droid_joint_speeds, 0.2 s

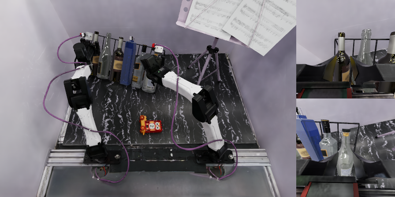R joints 43 124 109 -17 45 31, 498 15 196, 92 -11 -38, -16 -98 -11, 53. L joints 13 132 103 24 20 11, 667 401 198, 99 -13 -7, -14 -98 -16, 50. Camera -180 33 944, 51 2 -86, 0 -100 -2

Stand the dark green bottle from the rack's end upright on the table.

[0.00, 0.01, 0.03, -0.01, 0.00, 0.00, 0.38, 0.00, 0.00, 0.00, 0.00, 0.00, 0.00, 0.43]
